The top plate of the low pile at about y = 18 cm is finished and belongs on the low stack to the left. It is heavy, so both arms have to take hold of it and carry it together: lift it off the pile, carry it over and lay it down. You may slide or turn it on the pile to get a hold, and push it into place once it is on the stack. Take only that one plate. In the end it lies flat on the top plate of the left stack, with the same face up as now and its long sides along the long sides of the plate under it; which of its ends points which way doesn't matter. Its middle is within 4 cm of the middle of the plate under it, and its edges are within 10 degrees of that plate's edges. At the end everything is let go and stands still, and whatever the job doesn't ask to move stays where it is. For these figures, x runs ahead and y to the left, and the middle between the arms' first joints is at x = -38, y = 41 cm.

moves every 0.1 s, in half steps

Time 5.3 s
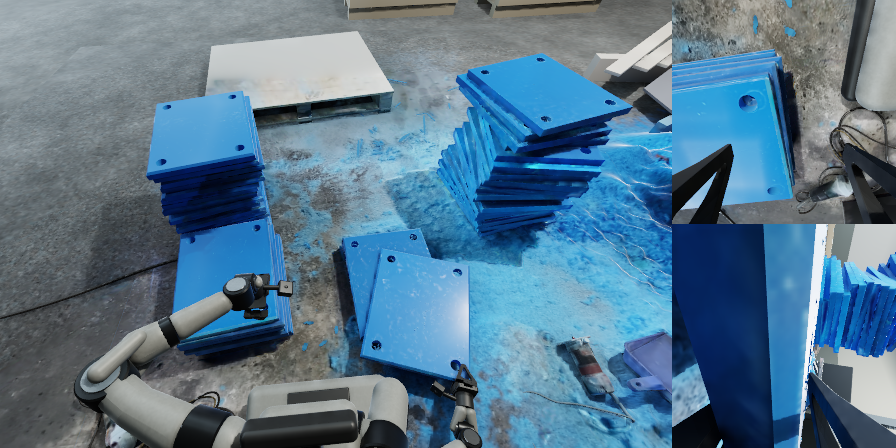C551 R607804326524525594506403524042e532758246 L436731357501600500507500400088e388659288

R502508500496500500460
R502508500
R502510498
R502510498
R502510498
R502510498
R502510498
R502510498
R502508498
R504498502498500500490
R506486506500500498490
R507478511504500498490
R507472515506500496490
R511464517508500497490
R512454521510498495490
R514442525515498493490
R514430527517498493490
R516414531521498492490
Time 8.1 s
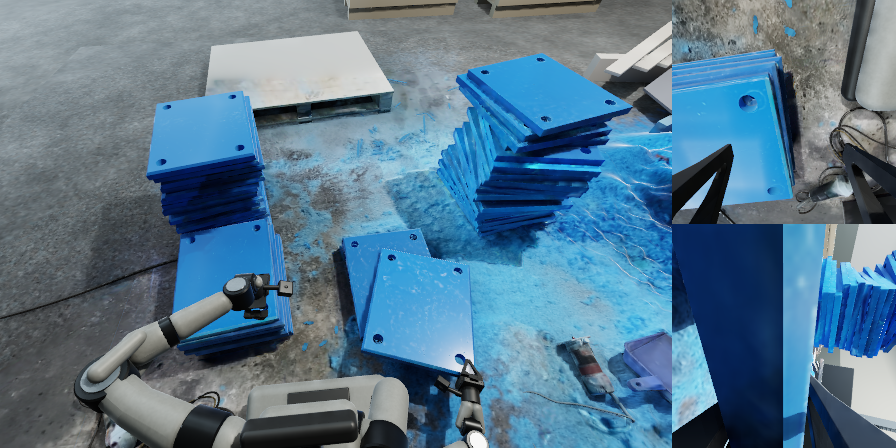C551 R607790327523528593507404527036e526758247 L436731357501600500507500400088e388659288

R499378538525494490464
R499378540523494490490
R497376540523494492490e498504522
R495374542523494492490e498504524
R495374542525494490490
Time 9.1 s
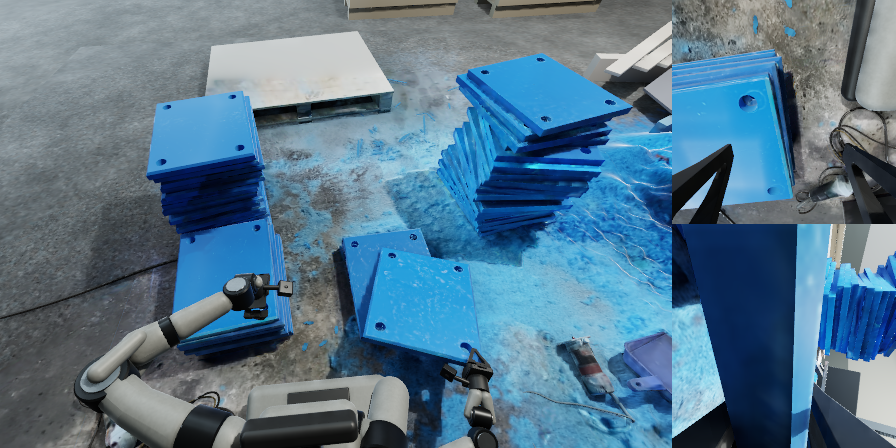C551 R608771331522535591510406534031e525758248 L436731357501600500507500400088e388659288

R490356555521492490490
R492350560519492491490 L502496502
R491348564517492491490 L504492502
R491346566515490491490 L510478507504502498500
R491348568515490491490 L515468511506504496500
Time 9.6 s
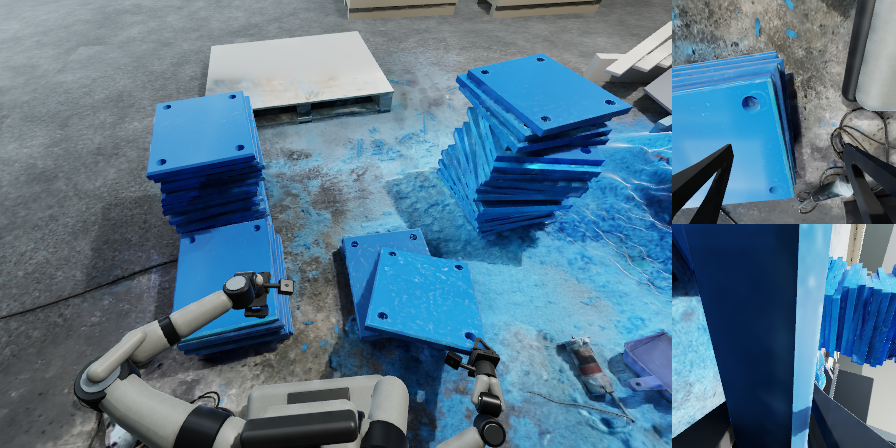C551 R609759336521545587512411544031e530757248 L437729358502600502506502400088e389658288

R491350570513492493490 L523456518508506497500
R489352571513492493490 L529450518508506497500
R491354574513492493490 L543442521510508497500
R491356574513492493490 L548436526510508495500
R490356575511492493490 L560430531513510493500
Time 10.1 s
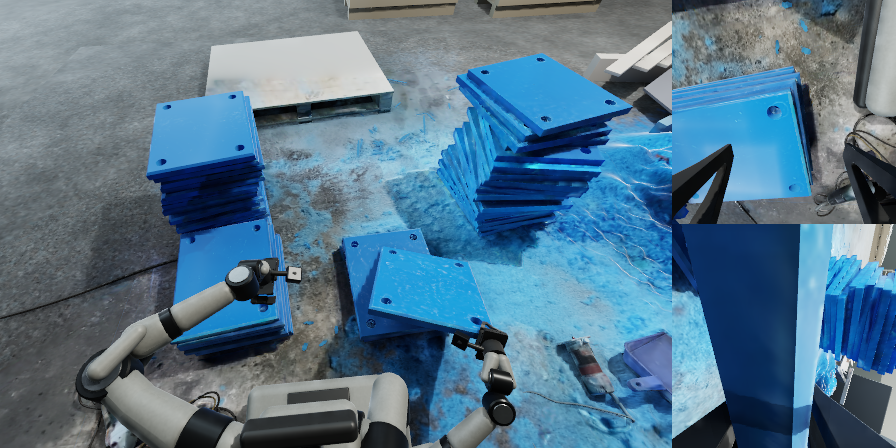C551 R612746344520557580515418555031e541755253 L447714364507599511500511401088e391655290

R490358577511492493490 L568428535515510493500
R492362580508492495490 L582432534517512493500
R492364580508492495490 L590436535517512493500
R494368582508492495490 L598446533517514493500
R496374582506492494490 L602452536519512493500
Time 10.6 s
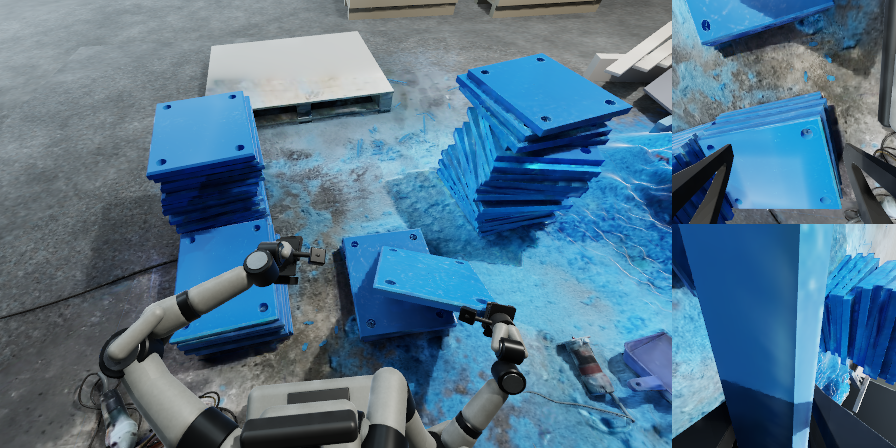C551 R615732354518568571518427566031e555750261 L468698372515596523491524403088e399653299

R500378582504494496490e587438545 L610460536519512493500
R504382579504496496490e587428539 L615464539519512493500
R500500500500500500490 L500500500500500500500
R500500500500500500490 L500500500500500500500
R503480514502500502467 L489498511
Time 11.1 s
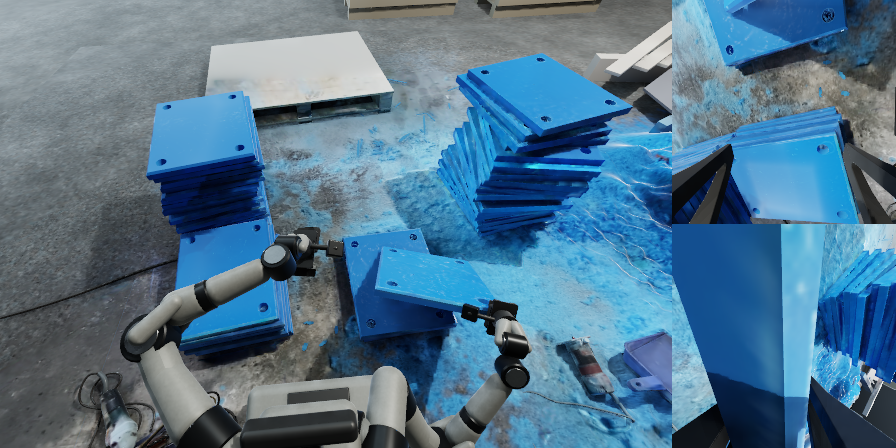C551 R617734353517574565519432571036e558748264 L479694377519594528489530405088e405653306

R500468522504500502465 L521498508
R491482507508500501464 L506500500
R494484506508500499464e496502500
R493484508506500498490
R495482510
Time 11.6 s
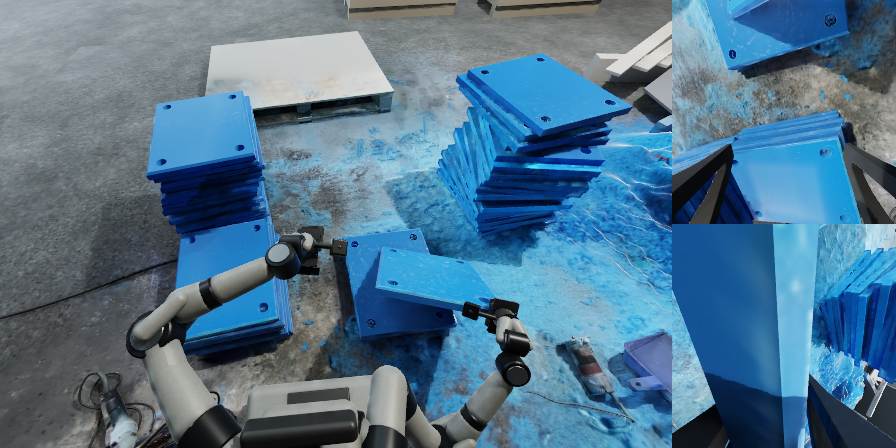C551 R617734353517574565520433571036e558748265 L481694377519594528488531406088e406654307

R495482510
R495480510506500498490
R495480510506500498490
R495480510506500498490
R495480510506500498490
R495480510506500500490
R495480510506500500490
R495480510506500498490 L519510487508502497500
R497480512506500498490 L538520477517506493500
R495480510506500498490 L580548448529512488500
R495480510506500498490 L609568432539516483500
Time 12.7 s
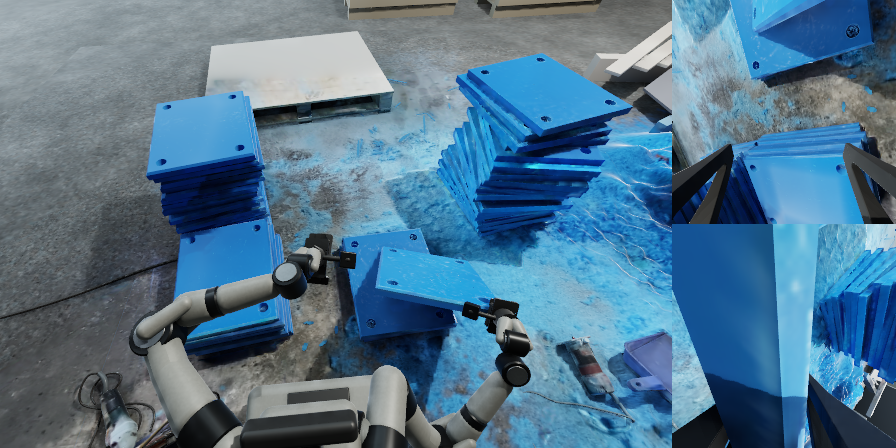C551 R617734353517574565520433571036e558748265 L491697373526585546487550415088e406660310

R495480510506500498490 L634588420539522483500
R495480510506500498490 L634588430539520483500
R495480510506500498490 L622574451533516484500
R495480512506500500490 L613568458527514488500
R495480512506498500490 L592554481519508491500
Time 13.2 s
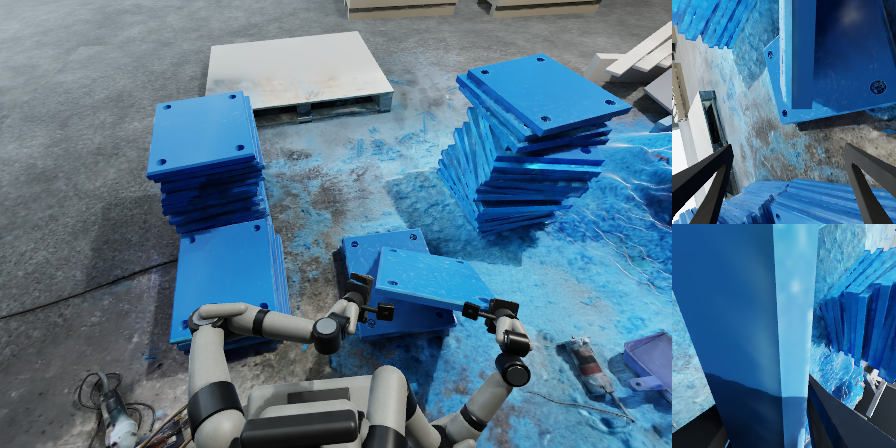C551 R617734353517574565520433571036e558748265 L520716360543563565485576436088e420683323

R495480512506500498490 L575550495510506495500e563540519
R497478512506500498490 L548534504504504496500e541516511
R495480510 L528524502
R495480512506500498490 L514514497
R495480512506500498490 L506512494
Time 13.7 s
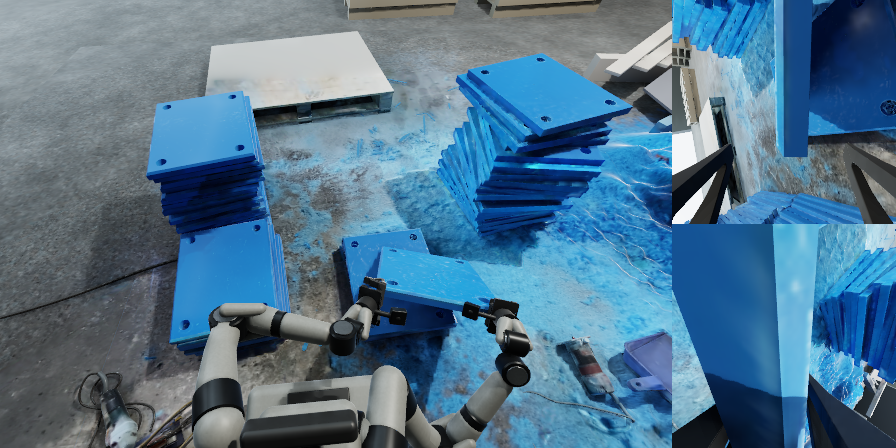C551 R617734353517574565520433571036e558748265 L528721361545559567486579440088e428688326

R495480512506498500490 L502510494
R495480512506498500490 L502510494
R497480510 L502510496
R495478512506500498490 L502510496
R495478512506500498490 L500506496
R497480512506500498490 L500504496
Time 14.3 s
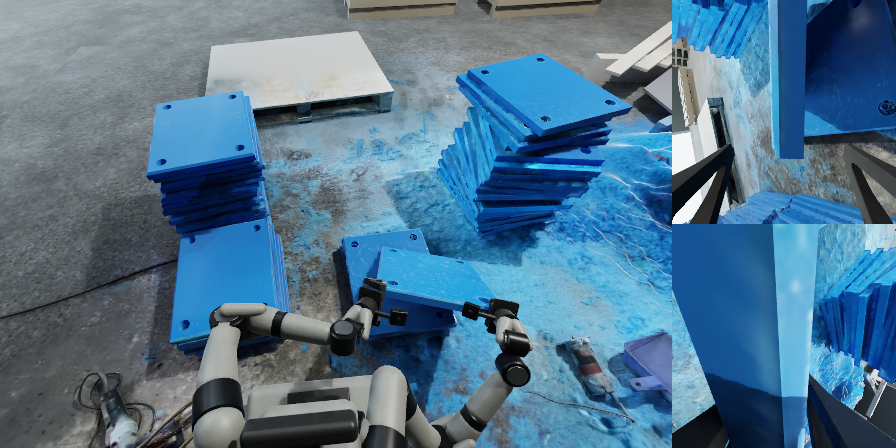C551 R617734353517574565520433571036e558748265 L528722361545560566485578440088e429688326

R495480512506500498490
R495480510506500498490
R495480512506498500490
R495480512506498500490
R497480510
R495478512506500498490
R495478512506500498490 L507512513500500500492
R497480512506500498490 L514522523500500500492
R495480512506500498490 L519536540
R495480512506500498490 L525538548
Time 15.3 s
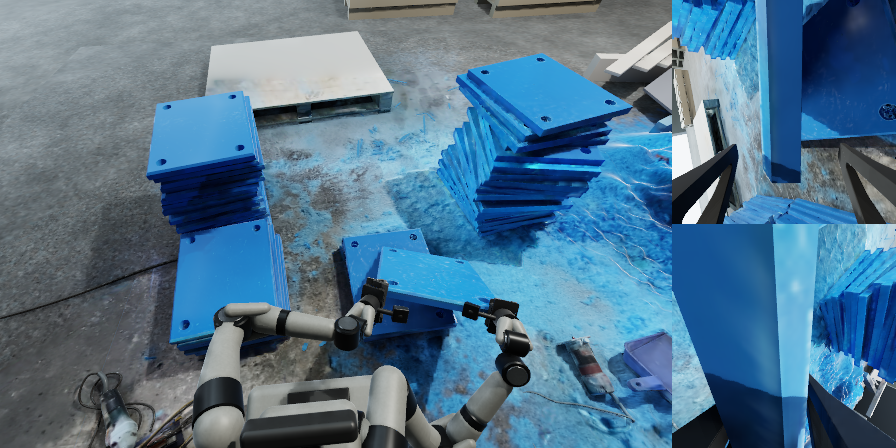C551 R617734353517574565520433571036e558748265 L532728366545561565485577439080e431690326

R495480512506498500490 L525538548502498500500
R495480512506498500490 L525534544
R495480510 L522524530
R495478512506500498490 L514514523
R495478512506500498490 L507504513504500500460
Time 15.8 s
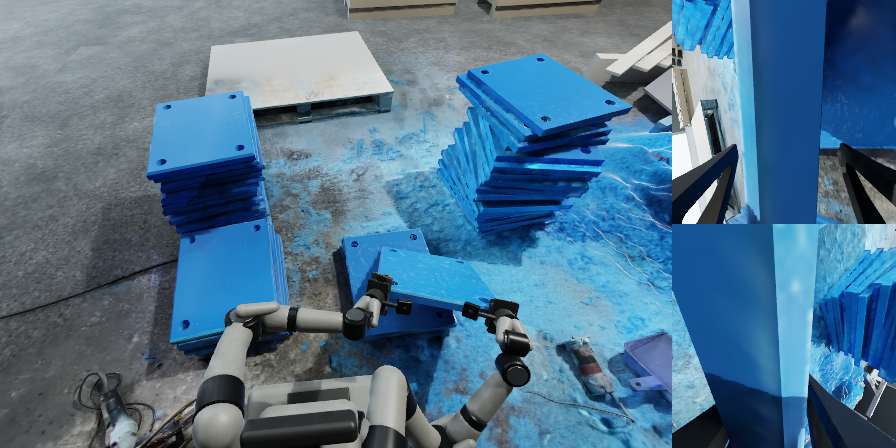C551 R617734353517574565520433571036e558748265 L536735373545561566485578439074e436693327

R497478512506500498490 L501500508504498500460
R495480512506500498490 L500498504502498500460
R495480512506500498490 L500498504502500500460
R495478512506498500490 L496504502500500500468
R495478512506498500490 L496506502498500500470
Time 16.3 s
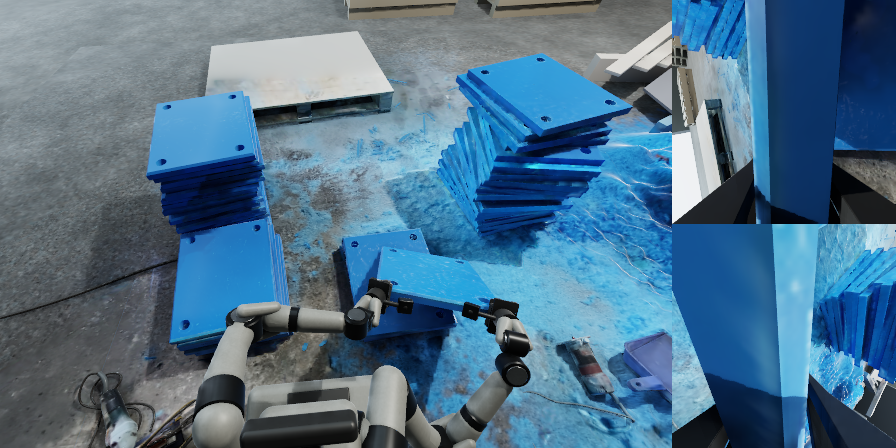C551 R617734353517574565520433571036e558748265 L537734374545559567486579440030e437693327

R497478512506500498490 L496504500498500500470
R495478512506500498490 L496504500498500500470
R497480512506500498490 L496504502
R495478512506500498490 L496506502
R495480512506498498490 L496504500
R495480512506498500490 L498504500
R497480510 L496504500
R495478512506500498490 L496504500
R495478512506500498490 L496504500
R497480512506500498490 L496504502
R495478512506500498490 L496504502
R495480512506498498490 L496504502
R495480512506498500490 L498504500
R497480512 L498504500
R495478512506500498490 L498504500
R497472514508500499490 L502492506
R501470514508500499490 L505480510500500498490
R503462520508500499490e529478486 L507470519
R504452524508500497490e539472483 L508460525
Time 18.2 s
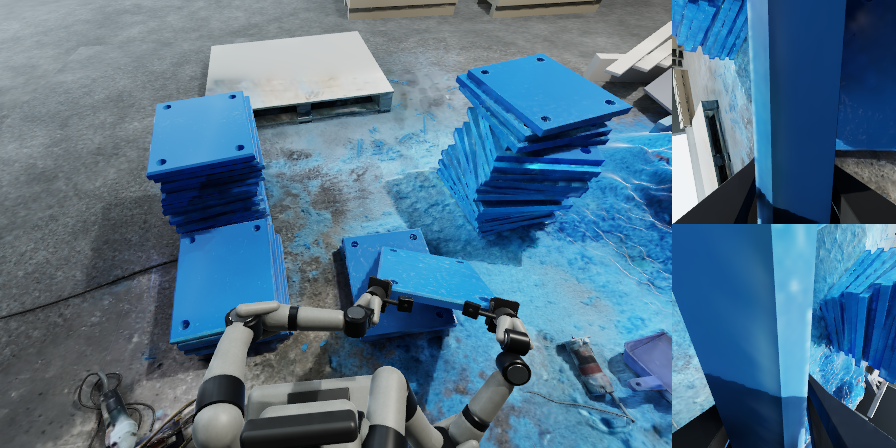C551 R617733354517574565521433572036e561746263 L537733375545561565485577438030e436692327

R504446530508498497490 L512448531502498496490
R506442533508500497490 L513440537504498494490
R505438534508500497490e540464505 L515432541504498494490
R507436535508500497490e544458501 L515426543507498492490
R509434535508500495490 L517420545509498493490
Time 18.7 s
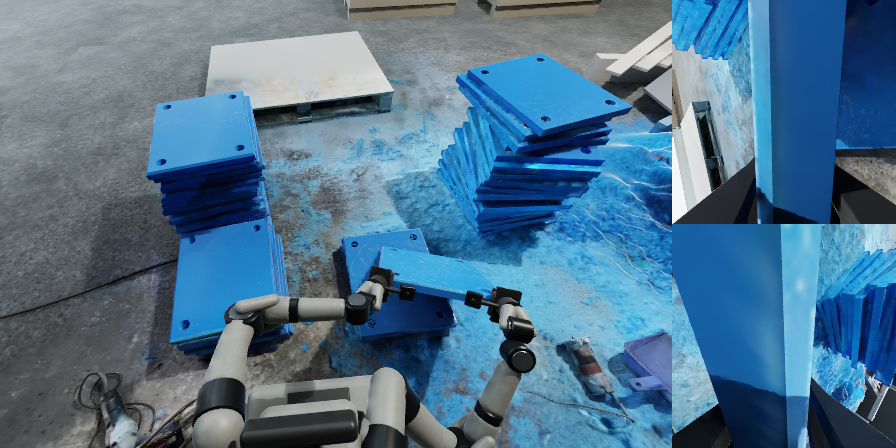C551 R618728359516576563520435573033e569739263 L538728380545566561484573433030e438687328

R510432533510500495490 L519416548509498491490
R512430533510502495490 L518410549511496491490
R512428531510502495468e537456509 L520404550513496491490
R512424533510502495469e540450505 L520400554515496489490
R514420531513502493469 L520394556515496489490
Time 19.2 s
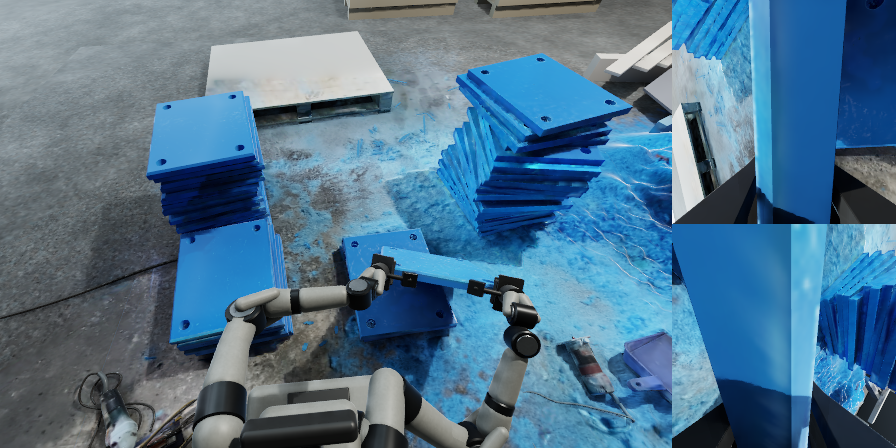C551 R620722365515577561520437575031e576732265 L539723385544570556484568428030e440682328

R516416531513502493490 L520388558517496487490
R516412531515502493490 L522384560517496487490
R520408532515504491490e529452518 L524380558519496487490
R522402532517504491490e529446516 L524376558521494486490
R524398534519502491490 L526372558521494486490
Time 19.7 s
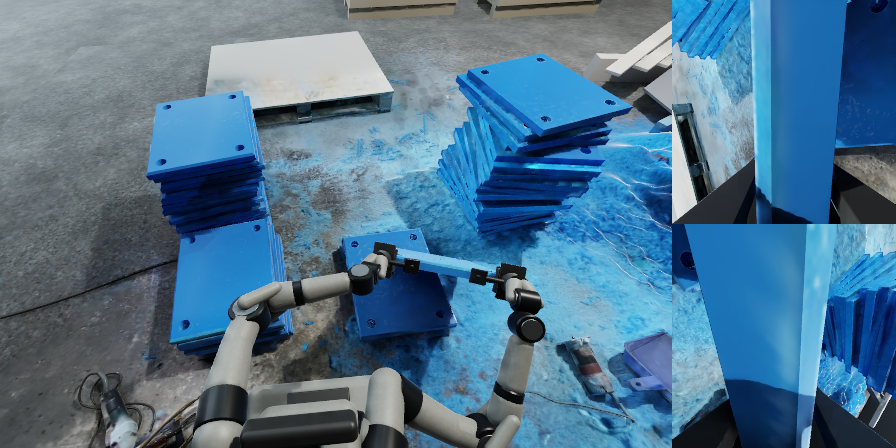C551 R621717370514580559520439577030e581724268 L541718391543574552483563425031e444678328

R526394534519502489490 L526372558521494486490
R527388538521502490490 L526372556521492488490
R527382538523500490490 L526372554521492488490
R527378540525500490490 L528372554521492488490
R527372542525500488490e520436528 L526372554521490488490
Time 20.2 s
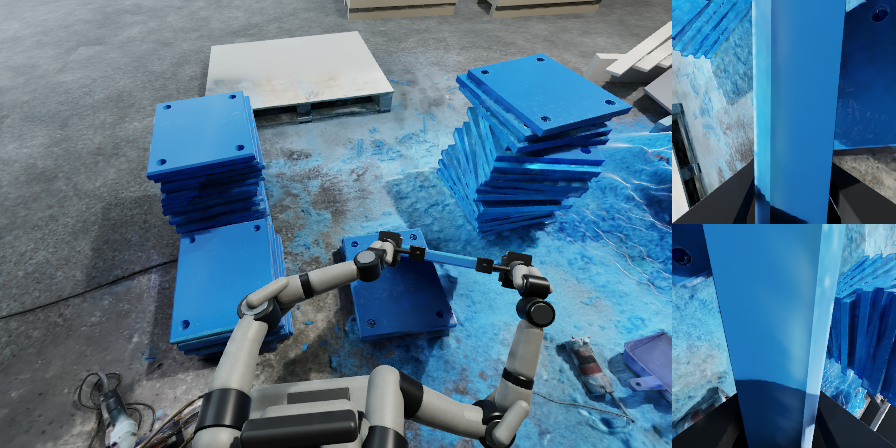C551 R625712376512581557519442579031e585715274 L545713396542577548484558420031e451674327

R525368544527498488490e518432527 L524372554523490488490
R523362548529498488490 L522372552525490488490
R516358551531496488490 L514372553527488488490
R512348555533496488490 L510370555527486488490
R510340555537494489490 L506368555529486488490
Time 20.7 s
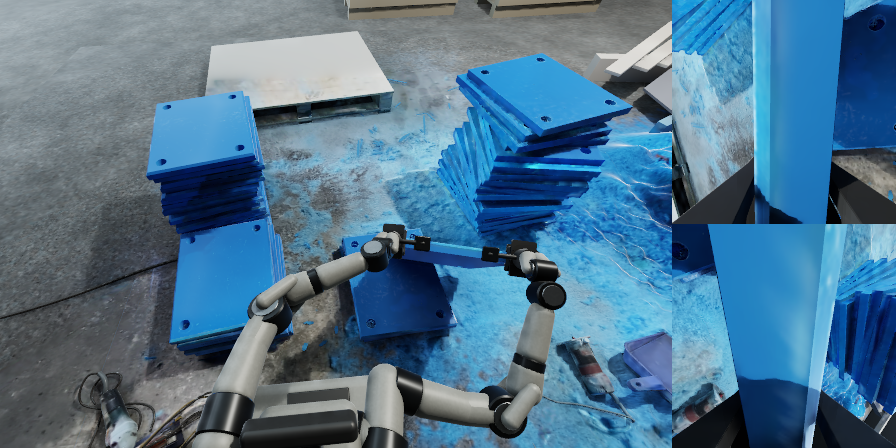C551 R629708382509584553516446583032e588703280 L547709398540580544487553416031e458670325

R506334557539494489490 L506366551531486488490
R502330554539494489490 L498366552531484490490
R496326556539494491490 L492364554533484490490
R490322553539492491490 L488364551533484490490
R486322551541492491490 L484366549533484490490
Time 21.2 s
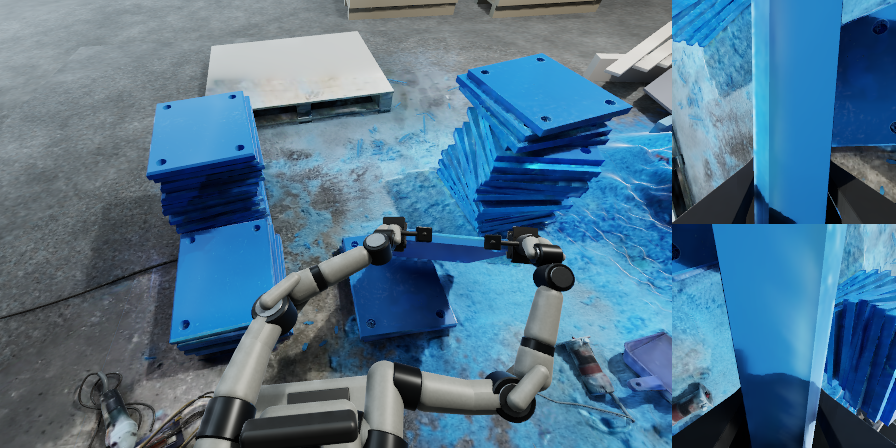C551 R629701389506585553511447584033e588691285 L547703400538581544491551414031e461667324

R482328549539492493490 L479370547533484492490
R474334548539492493490 L473374544531482492490
R469336546536492495490 L467374542531482492490
R467336544536492495490 L465374540531482490490
R467336544536492495490 L465370540531484490490
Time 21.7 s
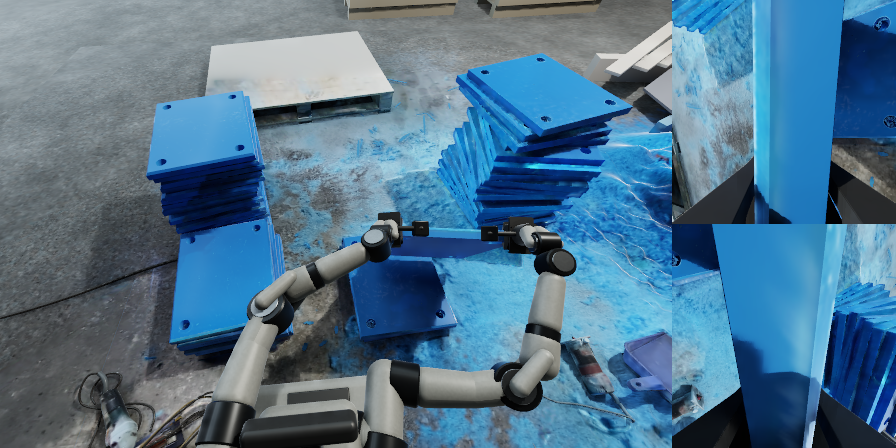C551 R624696393503586552506448585033e587679288 L542698400535582545497549413031e459664323

R465336542538492495490 L465368542533484490490
R463336541540490495490 L463364539535482491490
R463340541540490495490 L461364537535482491490
R461344539538490497490 L459366535535482491490
R459350537538490497490 L459366535537482491490
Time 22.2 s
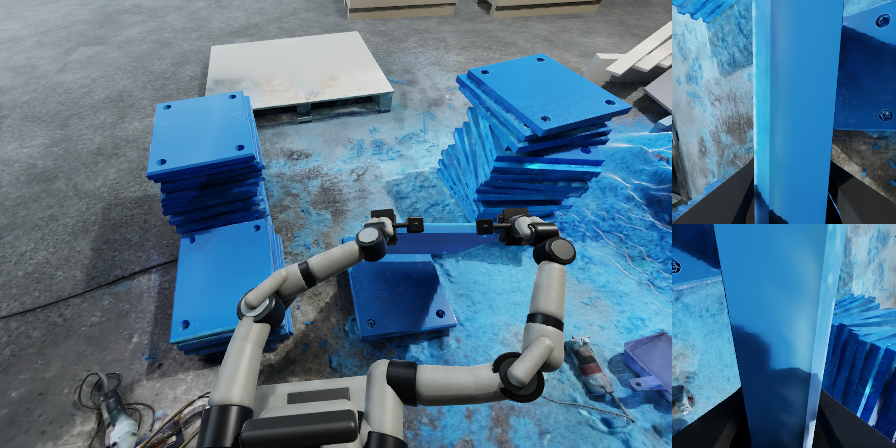C551 R619690396500585552501448585033e585670290 L536692398532582547502549413031e454661323

R459354537538490497490 L459368535537482491490
R459356537538490497490 L459366537539482489490
R457354537538490499490 L457362537539480489490
R457352537538490499490 L457358537539480491490
R457350537540492499490 L459354537541482491490
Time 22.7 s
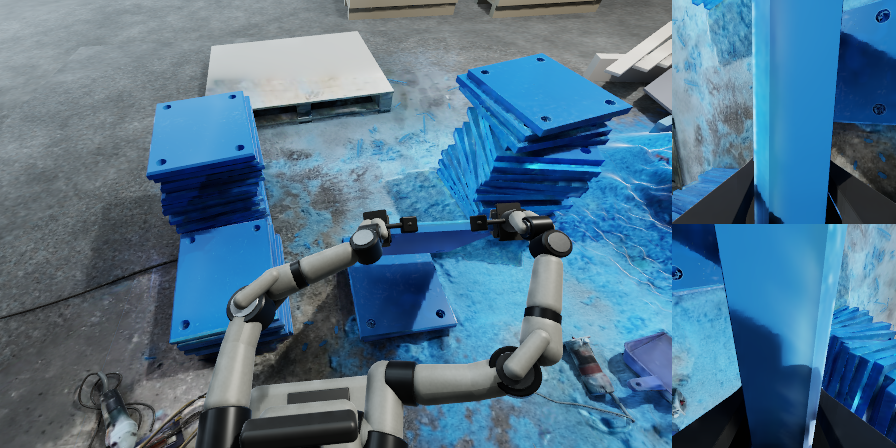C551 R613687398497586552496448586033e583666291 L530689394530583548507548413031e449659323

R455350537540492499490 L457354537541482489490
R453352537538490499490 L455354537541480489490
R453354537538490501490 L455354537541480491490
R453356535538490501490 L459352535541482491490
R451356533538492501490 L457352537543482491490
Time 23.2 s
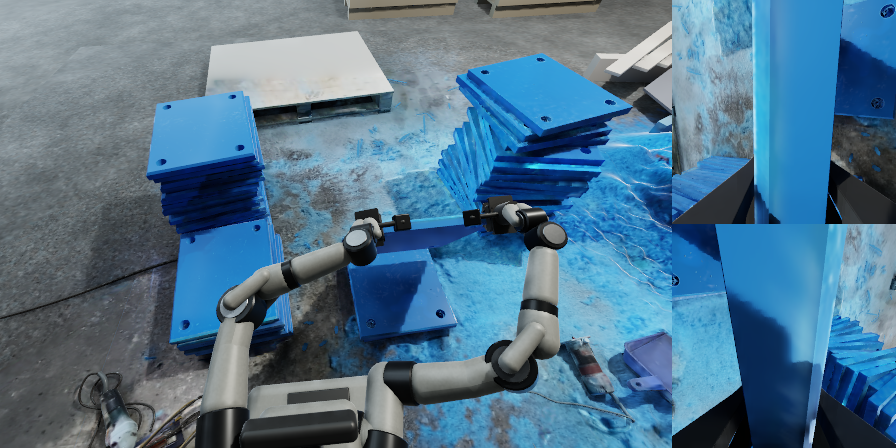C551 R606682400494585552490448585034e581663293 L524684392527582550512549414031e445657322

R454356531538492501490 L459354535543482491490
R456360529538492503490 L459354535543484491490
R460364527536494503490 L463356537543484491490
R464366525536494503490 L467360538543486491490
R468368524536496503490 L473362538543486491490
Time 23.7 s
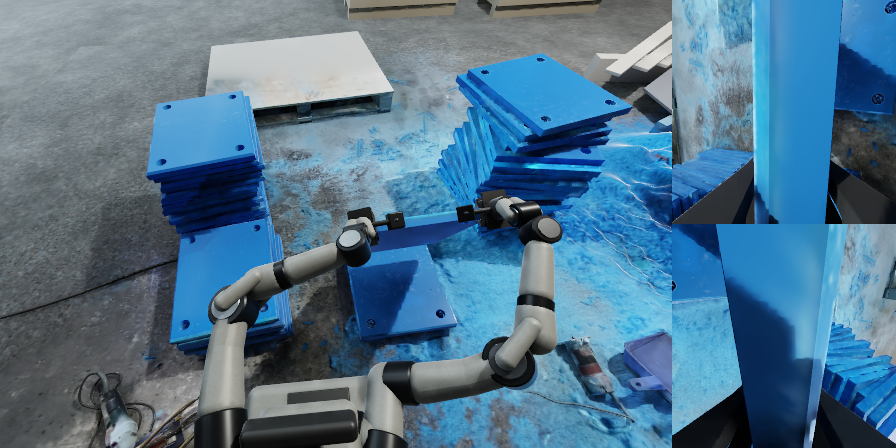C551 R601679402492585552487447584034e580661294 L519681391526582551516549414031e441656321

R472370522536496503490 L475362538543486491490
R474374520536496503490 L479366541543486491490e497460480
R476374520536498503490 L479366541543488493490e497462480
R478376520536498505490 L481366543543490493490
R480376521536498505490 L483366545543490493490
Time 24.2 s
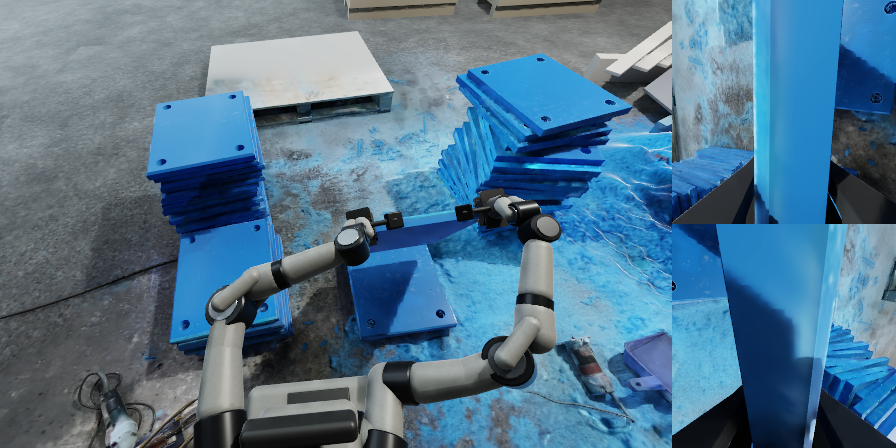C551 R600678402492585552486447584034e579660294 L518681390526582551517548414031e441654321

R480376521536498505490 L483368543543490493490
R481388519534498505490 L483372543542488495490
R481398517532498504490 L481378541542488495490
R481402517530498504490 L481382541540488495490
R481402517530498504490 L483382541540488495490
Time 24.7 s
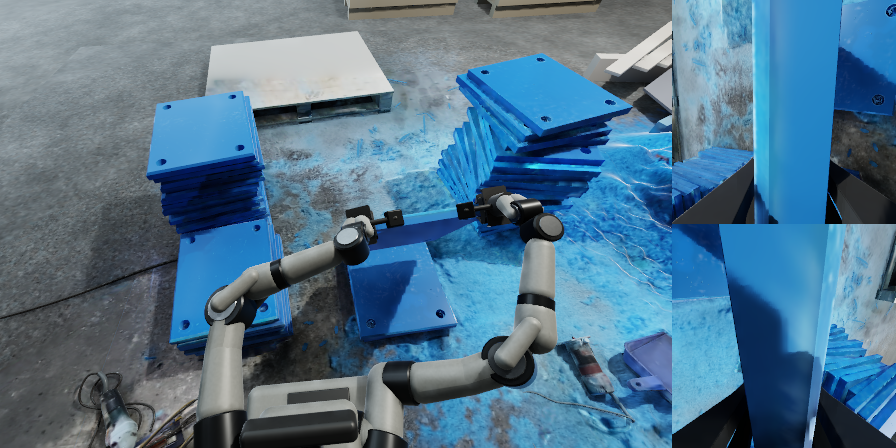C551 R600675402492584554486445582035e579660294 L518679390526581552517549415031e441654321

R481402517530498504490 L483382543540488495490
R481402517530498504490 L483382543540488495490
R481402517530498504490 L483382541540488495490
R481402517530498504490 L481382541540488495490
R481402517530498504490 L483382541540488495490
R481402517530498504490 L483382541540488495490
R481402517530498504490 L483382541540488495490
R481402517530498504490 L483382541540488495490
R500500500500500500490 L500500500500500500490
hold
R508492501 L507492509
R516456507516502501490 L514458523518496497490
R521414518530502500490 L519426540530494496490
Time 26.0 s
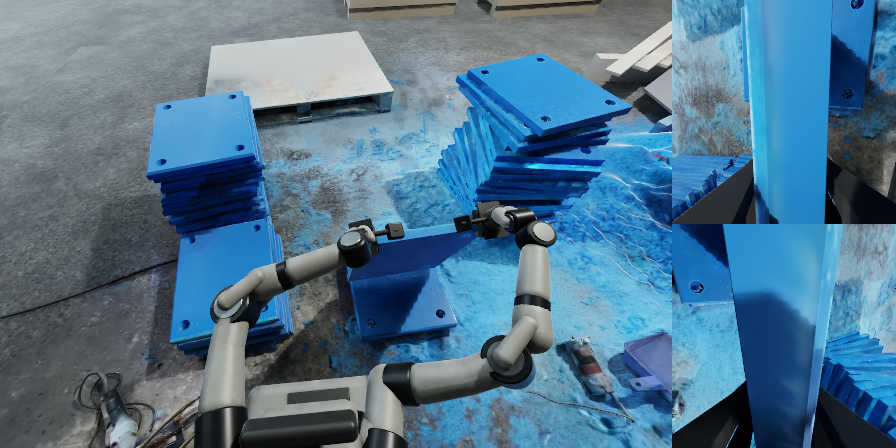C551 R602692398491591540486459590035e580664295 L520693386525589537514535407031e442658322

R518396521534502501490 L518410551538494497490
R522376528540500499490 L520404554540494495490
R526370528542502497490 L524390560545494493490
R518384525536504501490 L518370586555488494490
R520386530538504503490 L525376574551490494490
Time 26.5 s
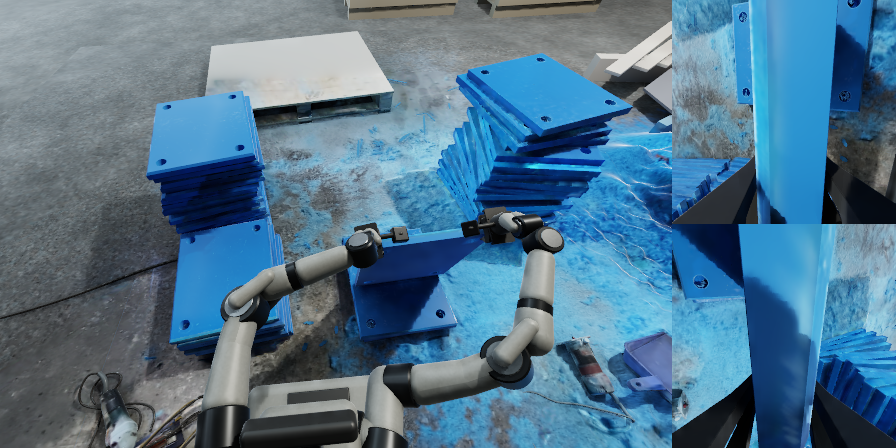C551 R609696396491591540487460591035e581666296 L525699386525591534513532406031e447660323

R520390528536500499490 L527376568549492492490
R503376534540498497466 L511380569547490493490
R499366538542494497466 L508378575549488494490
R499382534538496497466 L517392571546490495490
R487368535540492497490e486466503 L508398559540492495490e515482491
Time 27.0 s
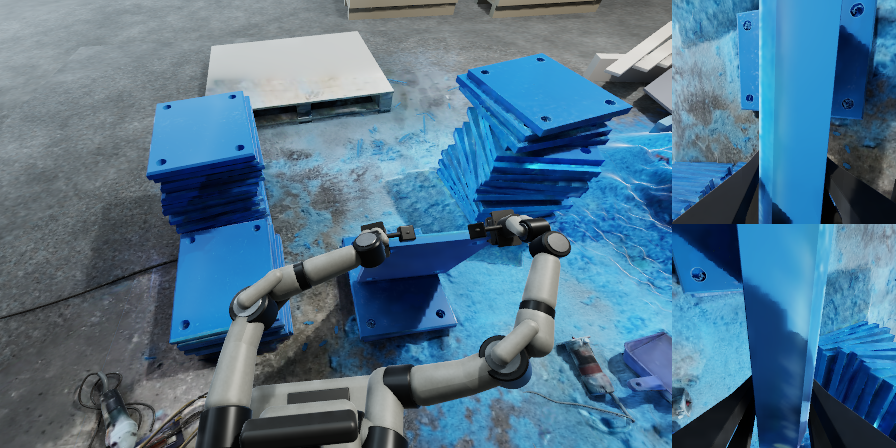C551 R614695396493590543489457590035e581668296 L530698388526589537513535407032e451660323

R484384533534494499490e488468501 L504400554540492495490
R470398530528494500490 L490406551536490497490
R468410528524492502490 L486414549534490497490
R468414526524492502490 L486416547532490496490
R470414526524492502490 L488416549532490496490
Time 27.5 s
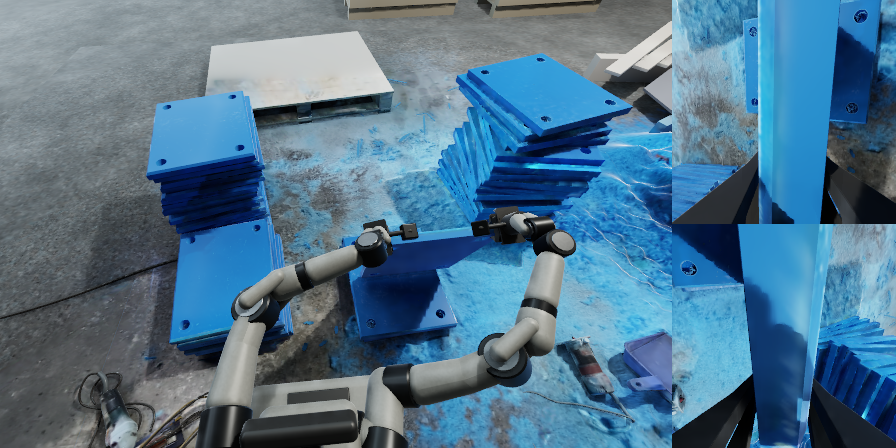C551 R615693397494589545489454588035e580666297 L531697389527588539513537408032e452660323

R470412526524492502490 L488414549534490497490
R470412526524492500490 L488414547534492497490
R470412524524494500490 L488414547534492497490
R470412524524494502490 L486414551532490496490
R472414524524492502490 L490418547532492498490
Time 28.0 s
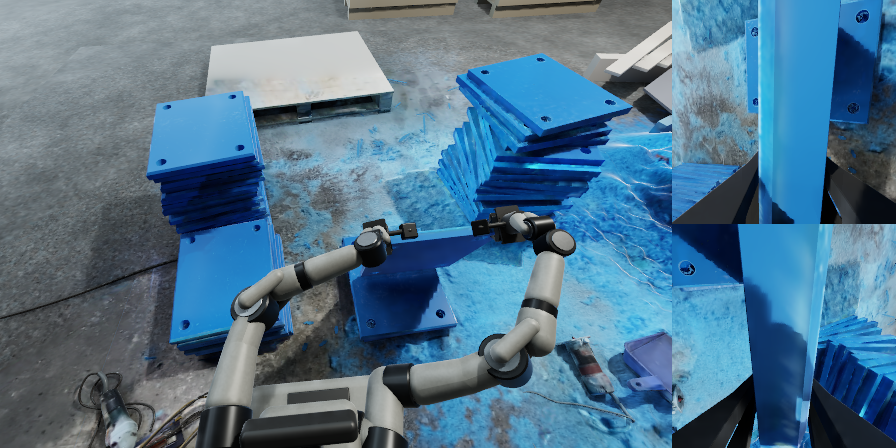C551 R615691397494588546489453588035e581666296 L530696389527588540514538408032e451660323

R472420524522492502490 L491422545530492498490
R472422522522492502490 L491426543530492498490
R470426522522494500490 L491428541528492498490
R472426522522494500490 L491428541528492498490
R472426522520492501490 L491428541528492498490
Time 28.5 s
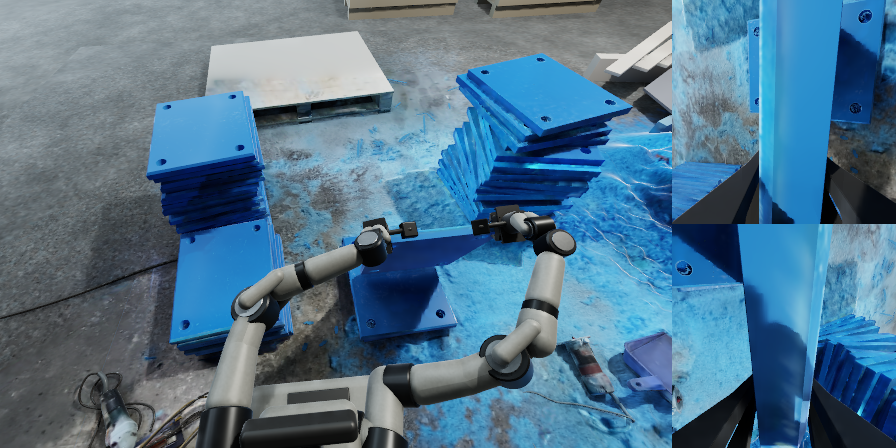C551 R615691397494588547490452587035e581666296 L530695390527587541514538409032e452660323

R472424522520492501490 L491428539528492498490
R472424522520492499490 L491428539528492498490
R472426522520492499490 L491428539528492498490
R472424522520492499490 L491428539528492498490
R469422518516494501490 L487422535528494498490
R465418513514494501490 L484418533526494498490
